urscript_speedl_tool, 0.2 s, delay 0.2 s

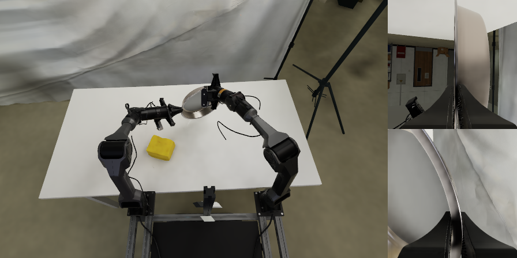R 47 760 628, -47 51 72, 2 -81 58, 5. L -83 836 556, 86 36 36, -40 3 92, 2. Camera 1037, -1 88 47, 100 2 0

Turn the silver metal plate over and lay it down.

speedl(in_tool([0.028, 0.057, 0.117, -0.52, 0.17, 0.18]), a=5) # right
rq_move(255) # right
speedl(in_tool([-0.011, 0.176, -0.051, -0.09, 0.22, 0.50]), a=5) # left
rq_move(255) # left
